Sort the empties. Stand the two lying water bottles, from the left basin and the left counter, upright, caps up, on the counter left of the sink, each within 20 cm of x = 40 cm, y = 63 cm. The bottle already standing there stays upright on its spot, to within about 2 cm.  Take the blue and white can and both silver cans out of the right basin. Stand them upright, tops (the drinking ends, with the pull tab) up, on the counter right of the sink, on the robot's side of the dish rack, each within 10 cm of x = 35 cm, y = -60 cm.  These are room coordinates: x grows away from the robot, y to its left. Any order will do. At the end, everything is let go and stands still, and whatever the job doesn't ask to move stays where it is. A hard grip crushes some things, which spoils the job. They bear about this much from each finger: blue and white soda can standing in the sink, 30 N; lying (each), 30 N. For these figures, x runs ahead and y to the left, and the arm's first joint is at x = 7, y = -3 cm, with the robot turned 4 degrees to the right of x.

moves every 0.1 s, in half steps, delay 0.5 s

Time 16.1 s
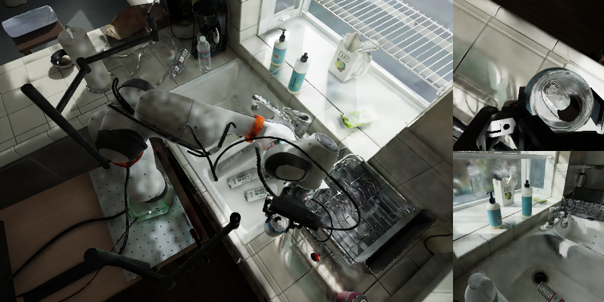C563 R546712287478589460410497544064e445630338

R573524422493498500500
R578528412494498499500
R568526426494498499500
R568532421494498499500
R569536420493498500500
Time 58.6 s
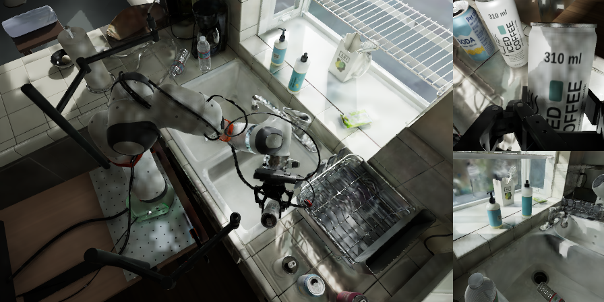C563 R544727300498555417404523518057e443629343

R517510460463466513500
R518516462463466513500
R518526462463468513500
R520536462463468513500
R518550466467474512500
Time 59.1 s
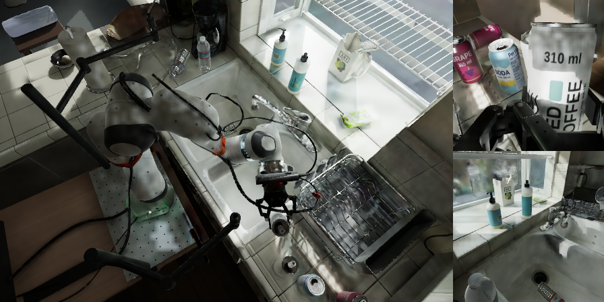C563 R549719289515530406402519491057e442629342

R517560472472478512500
R513554484481486511500
R512556492487492509500
R509554496493496507500
R508552497496496508500
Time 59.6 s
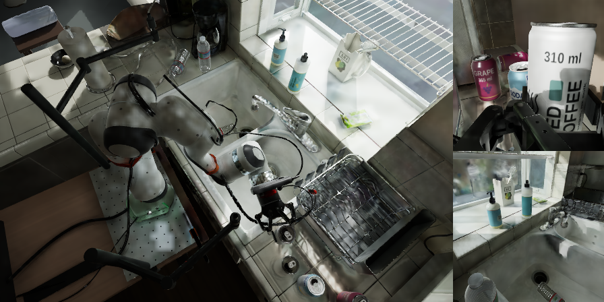C563 R552718280535507406406509466057e444629341

R506546498497498507500
R506542498497500507500
R505540497499500506500
R506538498500500507500
R507540500500500507500
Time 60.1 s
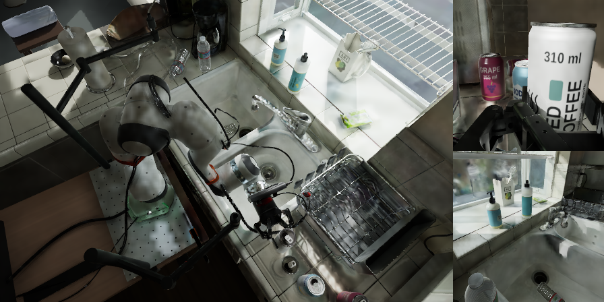C563 R553724277542498409409503458057e451632344

R509542499500500507500
R509540499500500507500
R509536499500500507500
R510532501500500507500
R510528501500502507500
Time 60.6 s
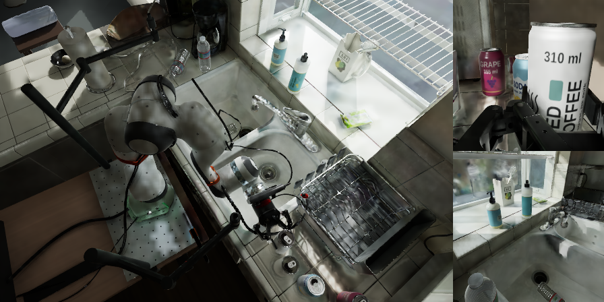C563 R553728277543497410410503457057e455633345

R510526501499502506500
R510526501
R507526500
R504520499
R500514500
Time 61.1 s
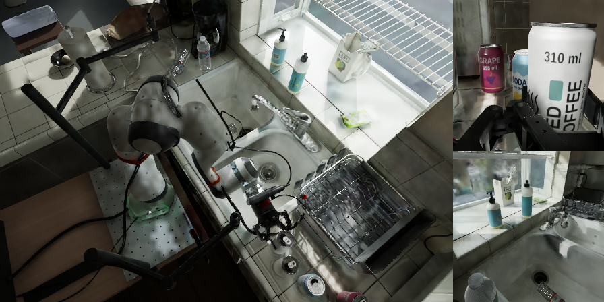C563 R553730277543497410410502457057e456634346

R497506499
hold
hold
hold
hold
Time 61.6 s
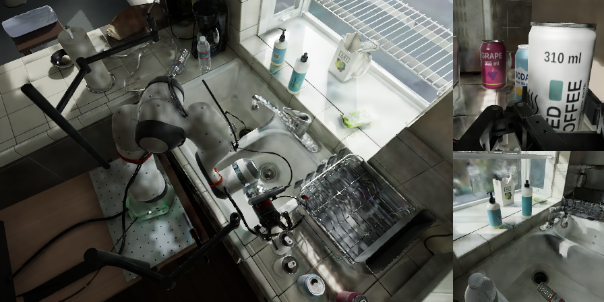C563 R554733277543496410410500457057e459635347

R497500499503500501531
R497500499503500501531
R497498499503500501528
R498496501500498500519
R498494501500498500510
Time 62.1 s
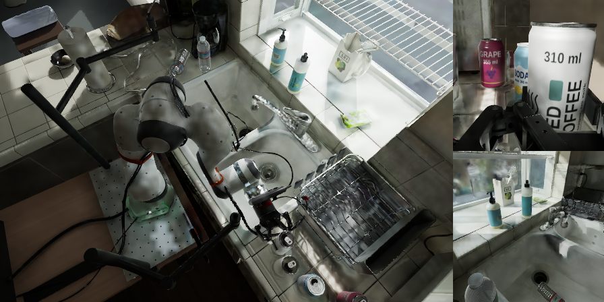C563 R554733277542497409409500458057e460636347

R498494501
R498496501
hold
hold
hold
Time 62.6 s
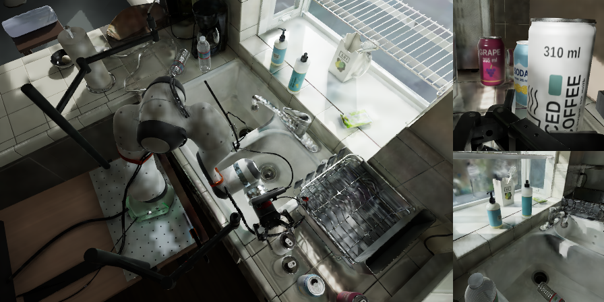C563 R554734277542498409409500458088e460636347

hold
hold
hold
R493494514
R484490530503500501500
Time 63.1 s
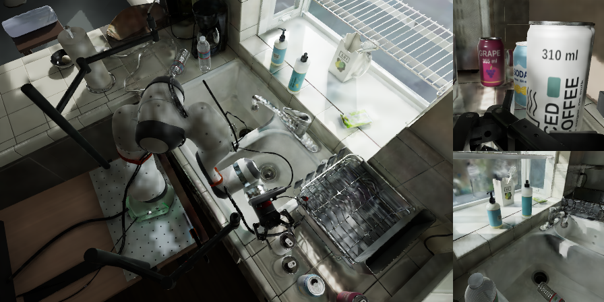C563 R554733277542498409409501458088e459635347

R469486554507502503500
R457484577512502504500
R457484569509504503500
R448484573514504503500
R441484573516506506500
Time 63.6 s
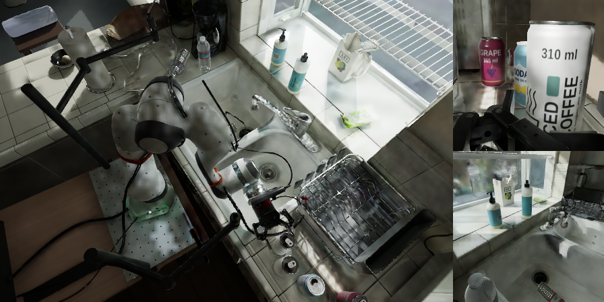C563 R554733277543498410410500457088e458635347

R434486578519508507500
R447488562515506504500
R446490563518506505500
R441492566522506507500
R435494575526506509500
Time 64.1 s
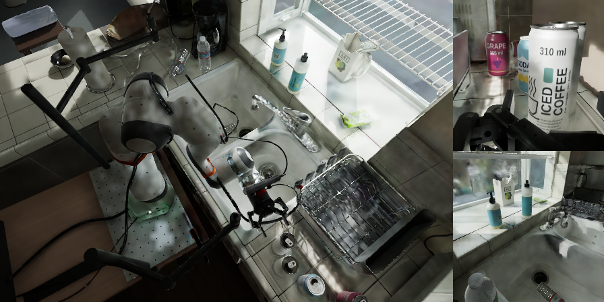C563 R549732288544506410410501456088e449631345

R447496564522504507500
R444496567523504509500
R440500569526506509500
R435502579528506510500
R448500566524504508500
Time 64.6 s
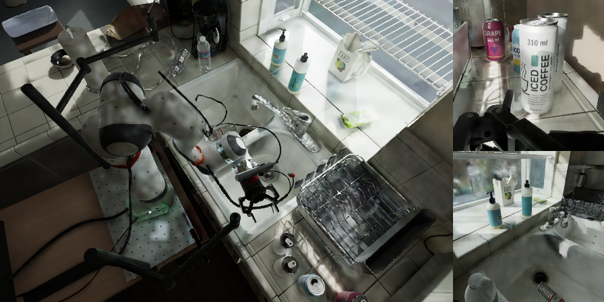C563 R540730300541517411409503459088e437628341

R446500567524504508500
R440502569526506509500
R434502578529506512500
R445502566524504510500
R444500567523504509500
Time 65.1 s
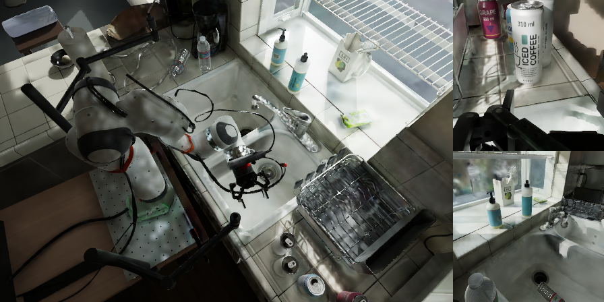C563 R531729313539532414408505461088e424627336

R440500569524504510500
R432500579527506511500
R443498562521504510500
R441496563520504508500
R436498567521506510500
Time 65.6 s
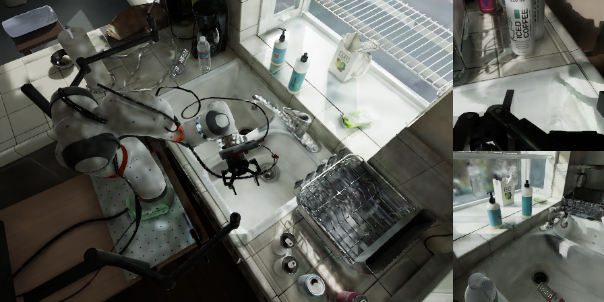C563 R523729325536547419407507463088e415628330

R429498577522506512500
R440498562517506511500
R440496564518504509500
R437496568522506512500
R431496577525506512500
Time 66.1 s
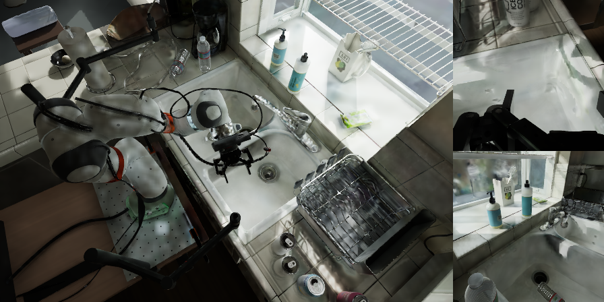C563 R515729337534560427407510465088e408630324

R441494563519504511500
R441490566519504511500
R437492571522506512500
R431492580523506513500
R442490565519506511500
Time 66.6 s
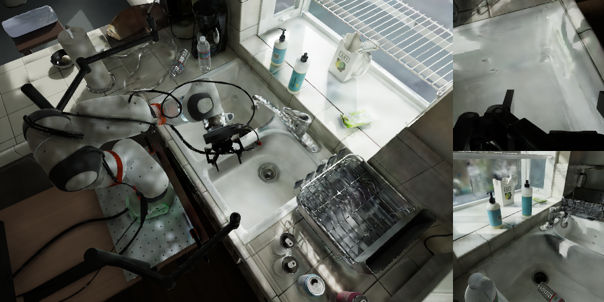C563 R506730350531571437406511467088e405633318

R442490568519506511500
R437492571522508512500
R429492584525508512500
R440492569519508511500e524502482
R441492573521508510500e525502481
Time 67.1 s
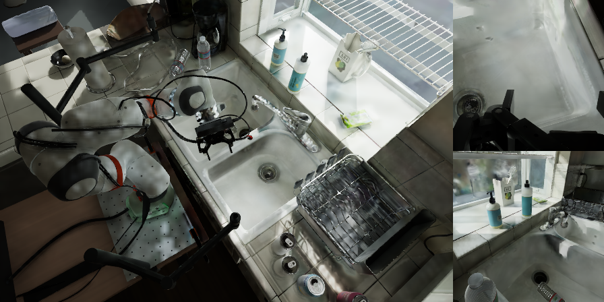C563 R496729363527582450406512469088e402635312

R437494578522508512500
R431496587525508512500
R442496572521508510500
R442496575522508512500
R438496580525508512500
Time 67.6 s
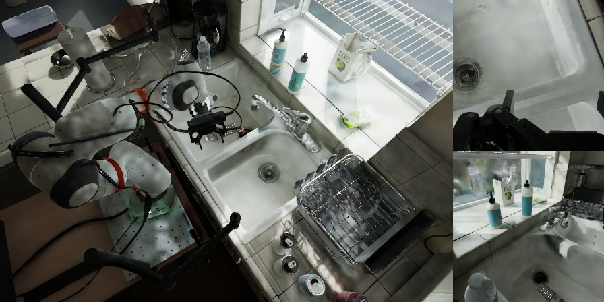C563 R488728374524589461405513471088e402637308

R430494590528508513500
R440494572519506511500
R436494574519506511500
R434496578522506512500
R426496588525508512500
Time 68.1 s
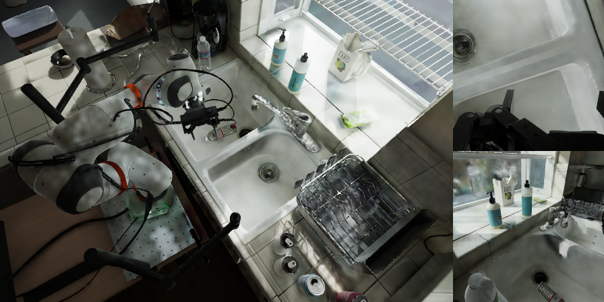C563 R479728387519595475404513475088e404639304

R437498571519506511500
R434500571519506511500
R432502574523506513500
R425502582524508515500
R434504563519506514500
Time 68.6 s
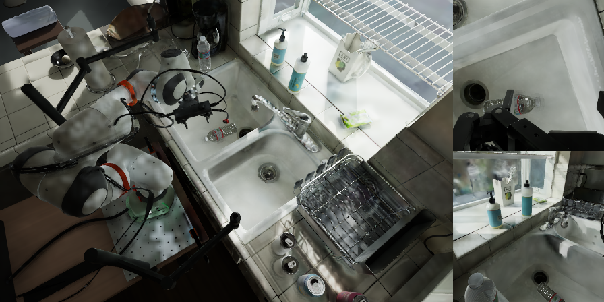C563 R470727401515598491403513478088e406640301

R431504566519506514500
R428504572521506513500
R422504581523508513500
R432504564518506512500
R432506564517506515500
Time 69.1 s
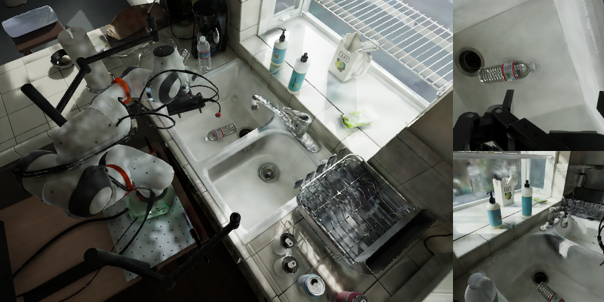C563 R462726414512599506403513480088e409640300

R430506571520506515500
R424508580521508517500
R432510564514506514500
R432512567514506514500
R431512573516506516500
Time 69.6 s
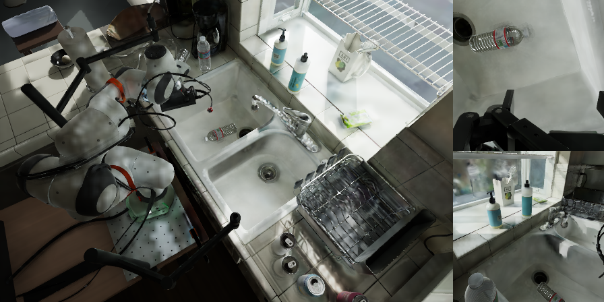C563 R453725426509597521402513483088e411640299

R423512583518506517500
R434514566513506516500
R432516567513506516500
R431516573516506516500
R423516583518506517500
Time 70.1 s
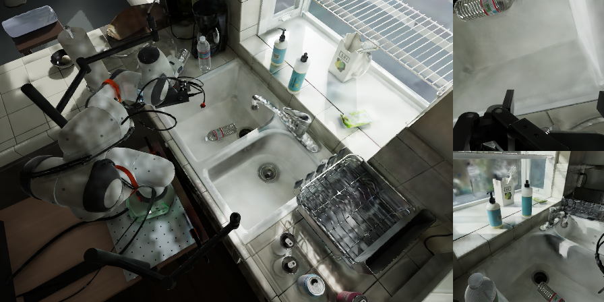C563 R445723437506594534402511485088e414639300

R434518566511504517500
R432520567510504515500
R432518574513506516500
R424516584516506516500
R433520569510506515500
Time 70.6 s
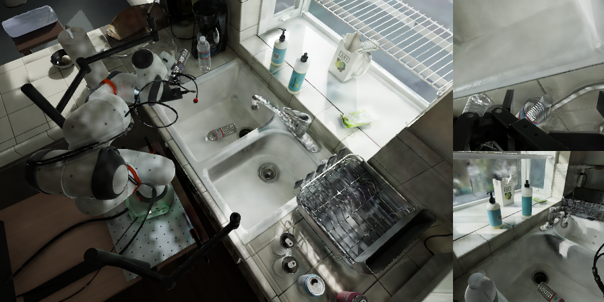C563 R435722451502586550401510488088e418635306

R432522572508504516500
R435520572508504516500
R436518574508504516500
R442522568507506514500
R452524554502506513500
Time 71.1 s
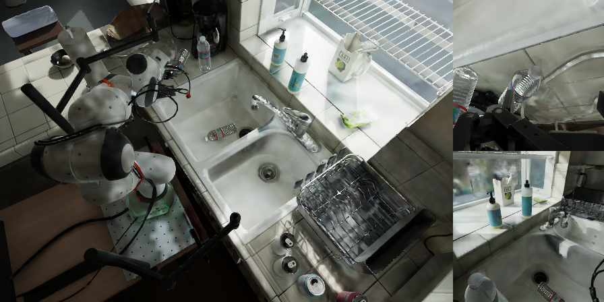C563 R427721461500580561401508489088e421632314

R456524546499504513500
R458522542499504513500
R461520538498504511500
R463522534496504512500
R463524532496504512500
